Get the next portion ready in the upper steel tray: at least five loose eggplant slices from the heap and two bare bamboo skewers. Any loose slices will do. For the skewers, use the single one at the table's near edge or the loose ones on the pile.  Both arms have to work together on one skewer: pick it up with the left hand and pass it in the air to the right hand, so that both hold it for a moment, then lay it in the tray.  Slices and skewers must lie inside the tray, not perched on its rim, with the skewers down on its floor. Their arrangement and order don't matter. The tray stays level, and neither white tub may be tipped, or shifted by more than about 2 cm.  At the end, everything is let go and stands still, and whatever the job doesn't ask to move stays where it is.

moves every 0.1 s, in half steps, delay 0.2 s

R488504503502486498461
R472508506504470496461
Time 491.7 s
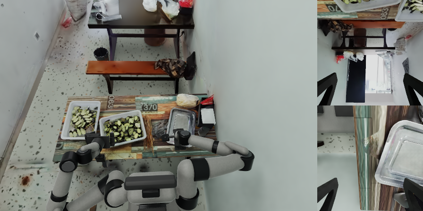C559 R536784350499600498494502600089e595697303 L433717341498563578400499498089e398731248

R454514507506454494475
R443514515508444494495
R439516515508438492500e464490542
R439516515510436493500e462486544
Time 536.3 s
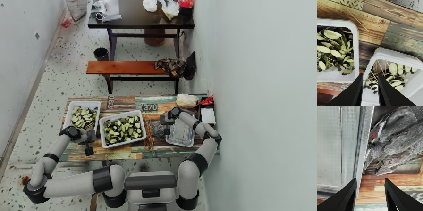C559 R516804394502599516400502499038e569716331 L398771349495598518405501468020e396678270

R376482465488478499500
R378488465488478499500
R378494467488480499500
R380494469490482499500
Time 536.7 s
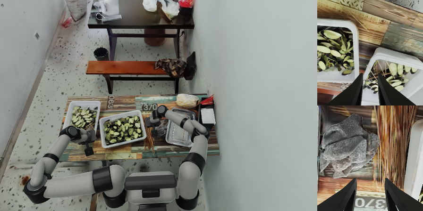C559 R491801387500600507401501484038e555717337 L398771349495598518405501468020e396678270

R409502475492486500500
R437512479494490502500
R475514489496496500500
R498510498
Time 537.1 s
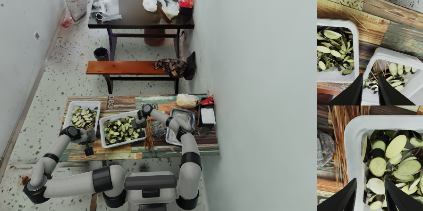C559 R469799381499600501404500472038e538719340 L398771349495598518405501468020e396678270

R504504500
R506504502
R506504500
R504504500
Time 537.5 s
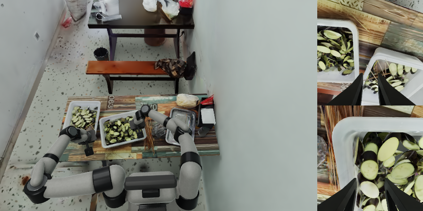C559 R467801381499600500404499472038e535721340 L398771349495598518405501468020e396678270

R504502500
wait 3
R502518492
R505532486
R501528484500498502500
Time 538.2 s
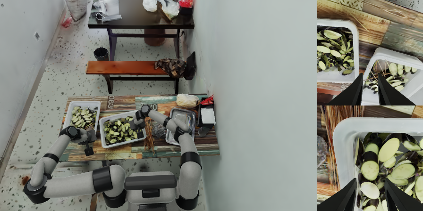C559 R468801381500600500404500472038e535721339 L398771349495598518405501468020e396678270

R497522490
R494520498
R494516498
R496514498
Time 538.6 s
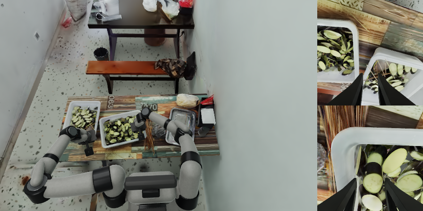C559 R469806379501600501404501471038e536724339 L398771349495598518405501468020e396678270

R494510498
R494508498498502502494
R494502498498502502494
R494500500500500504488
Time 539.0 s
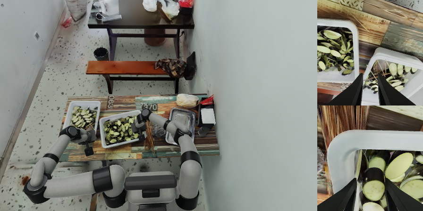C559 R469809379501600501404501471037e535725339 L398771349495598518405501468020e396678270

R494498500500500504488
R494500500500500502494
R492498498500500502494
R494496498500500502494
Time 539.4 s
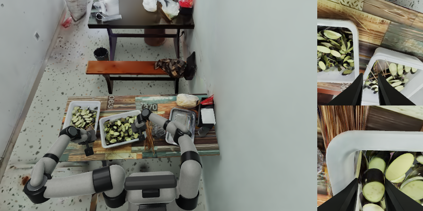C559 R469810379501600500404501471034e535725339 L398771349495598518405501468020e396678270

R496496498498500502504
R498494500
R498490500
R496482500
R496476498
R496480502
R496484504
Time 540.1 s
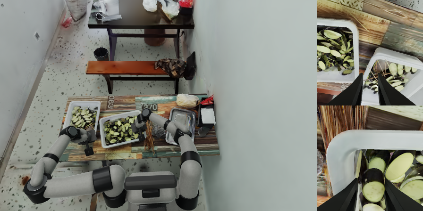C559 R470809378500600499404500472034e536725339 L398771349495598518405501468020e396678270

R494486504
R494488504
R494488504
R494488504
R494488504
R496492502
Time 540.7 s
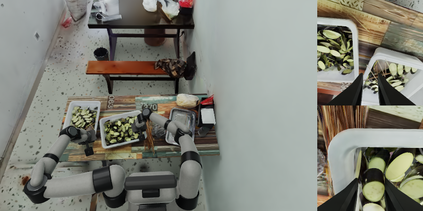C559 R470808378500600499404500472034e536724339 L398771349495598518405501468020e396678270

R496496500
R496498500
hold
hold
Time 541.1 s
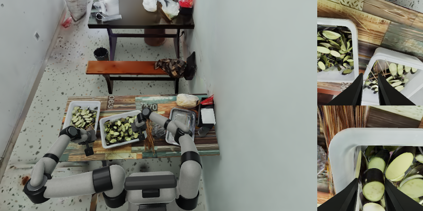C559 R469807379501600500404500472034e536724339 L398771349495598518405501468020e396678270

R496504500
R496508498502500502500
R496512498
R500518496
R502516496498500500514
R502512496498502500506
R504510498
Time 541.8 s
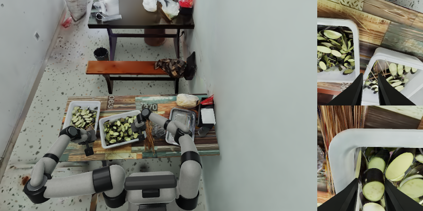C559 R469808379500600501404500471036e536724339 L398771349495598518405501468020e396678270

R512514501
R512514501
R514514501
R512510501
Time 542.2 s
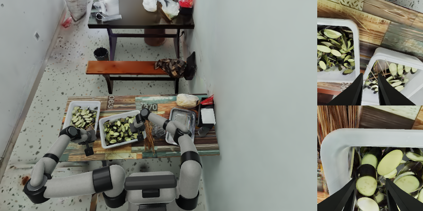C559 R467807378499600501404499470040e535724339 L398771349495598518405501468020e396678270

R506506500
R506504500
R504502498500500500494
R504502500500500500494
R502502498500500500488
R498500496500498500488
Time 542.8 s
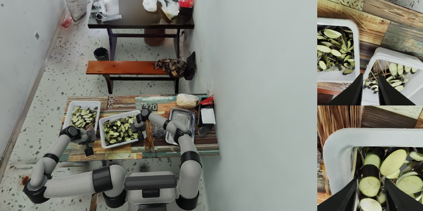C559 R468808379499600501404500471036e535724339 L398771349495598518405501468020e396678270

R498500498500498500488
R498500498500498500488
R498500498500500500494
R500500498500500500494
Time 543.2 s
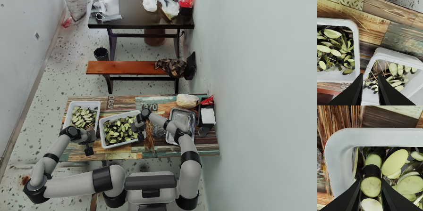C559 R468808379499600501404500472026e536724339 L398771349495598518405501468020e396678270

R498496498500498500494
R502494500500500500504
R502486502
R502480500
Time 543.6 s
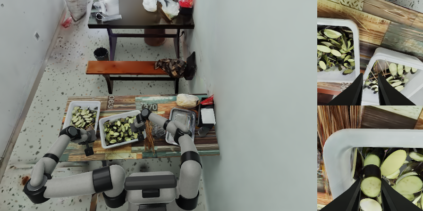C559 R468808379499600501404499471026e536724339 L398771349495598518405501468020e396678270

R504486502
R504492506
R506498506
R506498506
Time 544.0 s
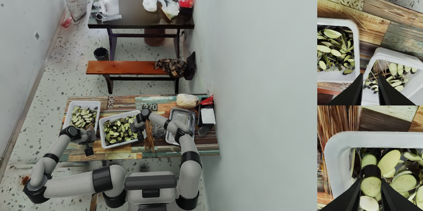C559 R467806378498600500404498471026e537724339 L398771349495598518405501468020e396678270

R504496506
R504496504
R504498504
hold
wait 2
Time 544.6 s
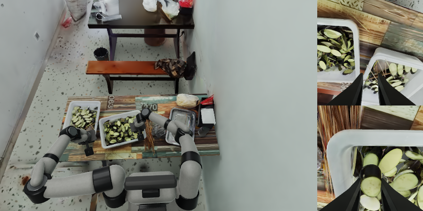C559 R467805378499600500404499471026e537723339 L398771349495598518405501468020e396678270

R514478505
R526458505500504500500
R569466518502514498500
R607486524502524498500
R637510530500528498500
R639516530498528498500
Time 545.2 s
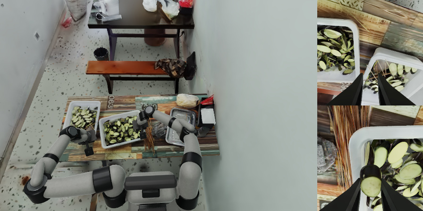C559 R475799380498600501403498477026e545719339 L398771349495598518405501468020e396678270

R625520525498528502500
R619524525500528502500
R619530525500526502500
R619532523500526502500
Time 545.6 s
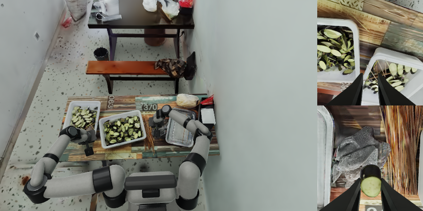C559 R503802386501600500400501497026e561717335 L398771349495598518405501468020e396678270

R611540520500526502500
R601542518500526502500
R564548510500514502500
R536554504
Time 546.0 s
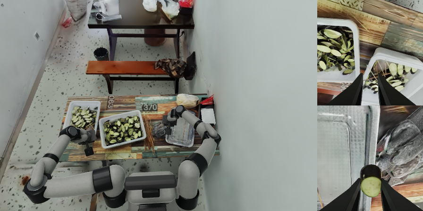C559 R525808391500600501401500515026e570717331 L398771349495598518405501468020e396678270

R512556499
R496554494
R492534496498500504514
R492514494498500504514
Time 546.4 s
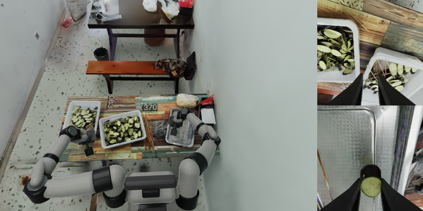C559 R535818393502600502402501521026e570721330 L398771349495598518405501468020e396678270

R492502498500500504510
R492500500
R492502500
R492502500
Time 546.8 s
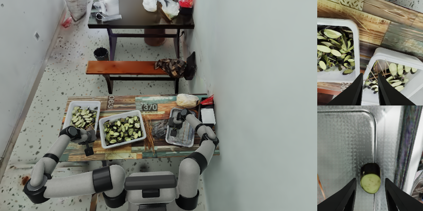C559 R535820393501600501402501521039e569723330 L398771349495598518405501468020e396678270

R496502498
R496502496
hold
hold
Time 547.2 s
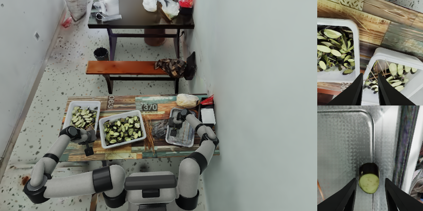C559 R535820393500600501402500521039e569723330 L398771349495598518405501468020e396678270

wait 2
R494472500
R488444499
R454430501504482498500
R425428510508468496500
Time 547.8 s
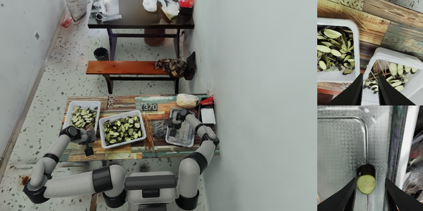C559 R531818391498600500402498520039e569722330 L398771349495598518405501468020e396678270

R390446502508456498500
R366460499510452501500
R366468497512450501500
R368468497512450501500
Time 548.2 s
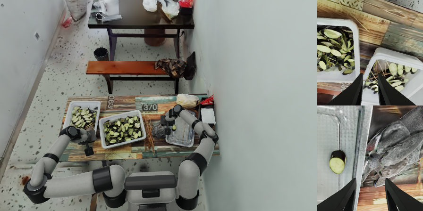C559 R515806392497600504400497498039e565718333 L398771349495598518405501468020e396678270

R364472499510450501500
R364476501510452501500
R364482501510454503500
R366490499510454503500
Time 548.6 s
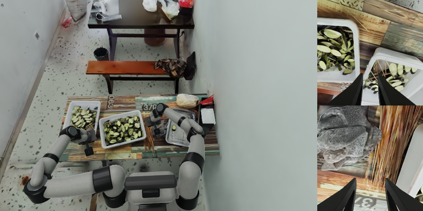C559 R489802390494599509407498462039e550719338 L398771349495598518405501468020e396678270

R402502497506468502500
R434514490502480502500
R476512497500492500500
R498506500
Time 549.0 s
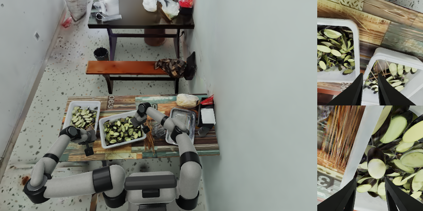C559 R465800391489598514422500438039e531720340 L398771349495598518405501468020e396678270

hold
R506502502
R506502502
R504502502
R504502502
hold
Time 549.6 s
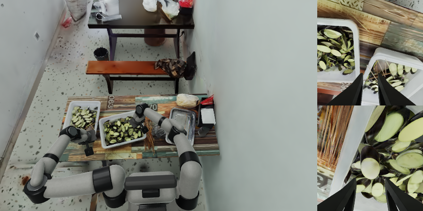C559 R464801391489598514423501436039e528721340 L398771349495598518405501468020e396678270

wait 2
R498514498500502500500
R496528496
R496524496500502502500
R494518498
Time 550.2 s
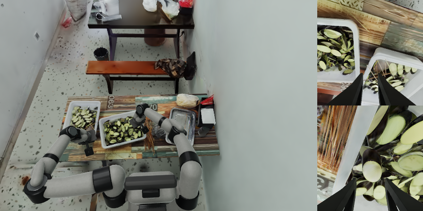C559 R465803390490599513422500437039e528722339 L398771349495598518405501468020e396678270

R496520500
R498518498
R496514496
R496512500
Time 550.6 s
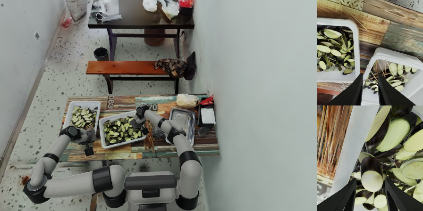C559 R465807390489599513421500438039e527724339 L398771349495598518405501468020e396678270

R496510500502500500494
R498506500502500500494
R498502500502500498488
R498502500502498498488
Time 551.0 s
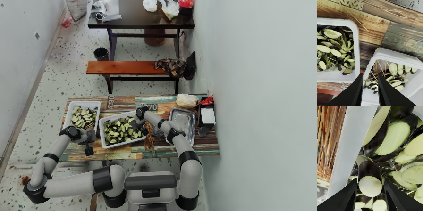C559 R464809390489599513421499438035e526725339 L398771349495598518405501468020e396678270

R500502502502498498488
R500502500502500500488
R500500500500500500494
R496498500500500500494
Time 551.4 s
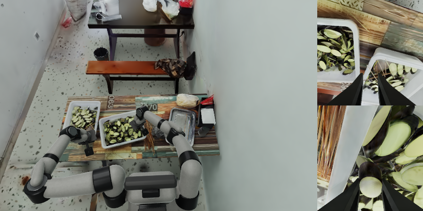C559 R464809390489598514422500438028e526725339 L398771349495598518405501468020e396678270

R500498500500500500494
R500496502500500500504
R500492502
R500490500
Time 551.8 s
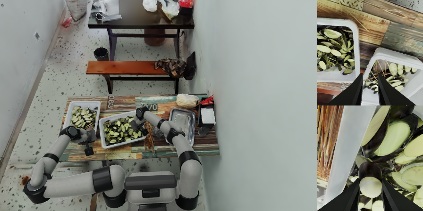C559 R464809390489598514422500438028e526725339 L398771349495598518405501468020e396678270

R500486500
R498478502
R502482504
R502490504
R502496502
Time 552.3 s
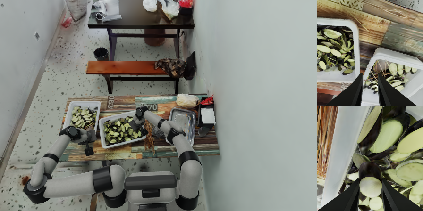C559 R463807389488598513422499438028e527724339 L398771349495598518405501468020e396678270

R502496502
R502496502
R502494502
R502496502
R500496502
hold
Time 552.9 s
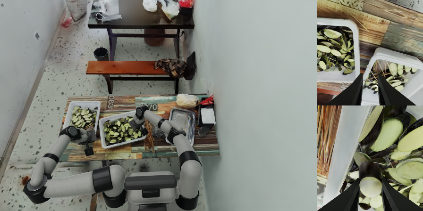C559 R463806389489598513422499438028e527724339 L398771349495598518405501468020e396678270

hold
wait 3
R504476502
R508452502
R553462519502518500500
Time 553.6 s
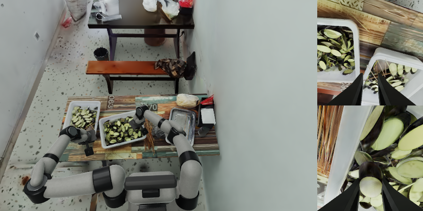C559 R463805389489598513422499438028e528723339 L398771349495598518405501468020e396678270

R598486531502534498500
R638512542500544496500
R644520538500544496500
R632520533500542498500
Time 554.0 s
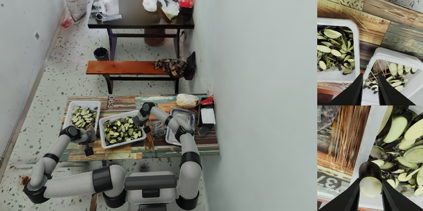C559 R474798393489598515414498450028e539720340 L398771349495598518405501468020e396678270

R628526531500542498500
R628532531500542498500
R627536527498542498500
R627538527498544498500
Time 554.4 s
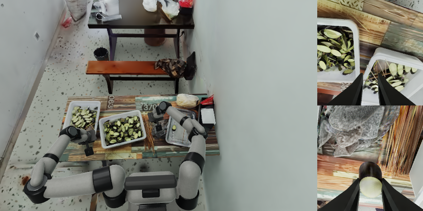C559 R500801401495598518403500477028e556719337 L398771349495598518405501468020e396678270

R627536529498544500500
R617540524498540500500
R601544520498538500500
R562554509498522502500
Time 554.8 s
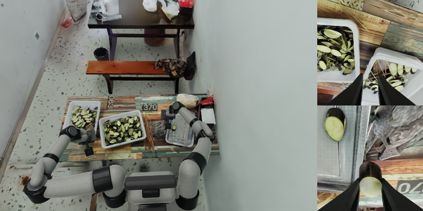C559 R524806407501598519400500506028e564720334 L398771349495598518405501468020e396678270

R534560502498508502500
R510560497
R500558494
R496536496500500502514
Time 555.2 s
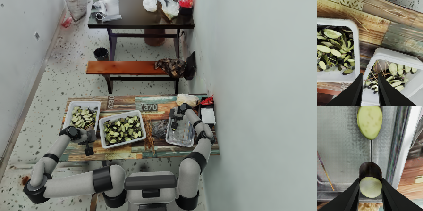C559 R538815410505598518402501520028e564723333 L398771349495598518405501468020e396678270

R494518492498500502513
R496508496500500502509
R498508498
R496506496
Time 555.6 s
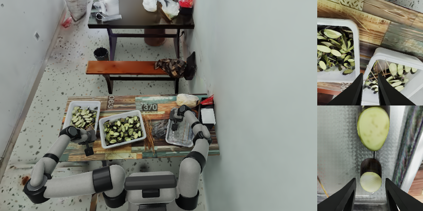C559 R538820410505598518402501520040e561726334 L398771349495598518405501468020e396678270

R496508496
R496506496e494496504
R500506496
R504502500
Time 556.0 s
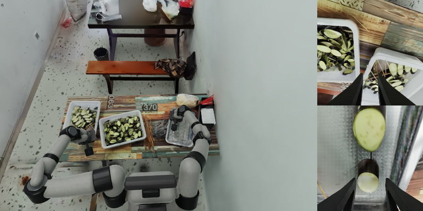C559 R537820410504598518402500520040e561726334 L398771349495598518405501468020e396678270

R500494508
R500496504
hold
hold
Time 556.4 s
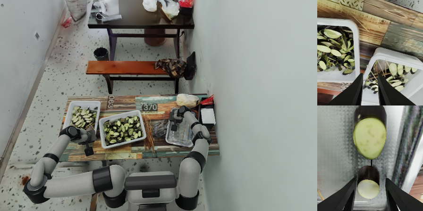C559 R537822409503598517402500520040e561726334 L398771349495598518405501468020e396678270

R502502498
R502502498
hold
hold
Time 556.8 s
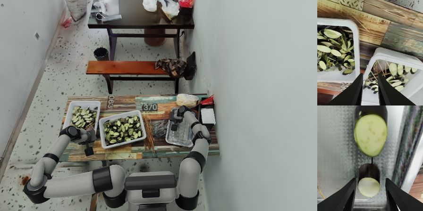C559 R537821409504598517402500520040e561726334 L398771349495598518405501468020e396678270

hold
R494472500
R488442497
R448424501504488498495
R418426499508478496495
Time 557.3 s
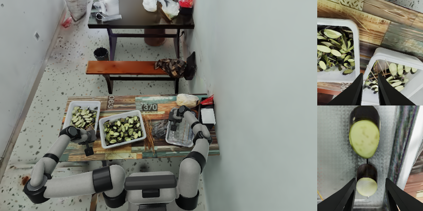C559 R535819408502599516402499520040e562725334 L398771349495598518405501468020e396678270

R382448490508470496500
R367460487508468498500
R363466486510468499500
R361464486510468499500
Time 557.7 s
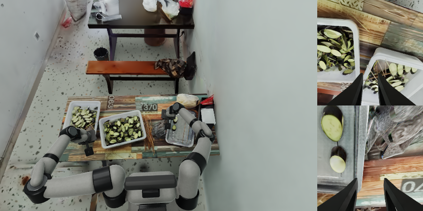C559 R518806407500598521400499505035e562719334 L398771349495598518405501468020e396678270

R361468486510468497500
R361470486510466497500
R359482484510466497500
R361490484510466499500
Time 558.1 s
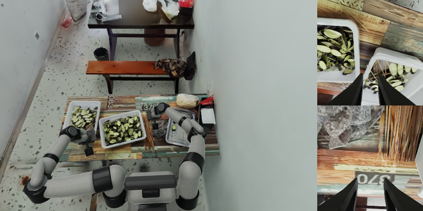C559 R490800405495596527401500483035e551719338 L398771349495598518405501468020e396678270

R361504480506470500500
R365512481504474500500
R395518482502486502500
R419522480
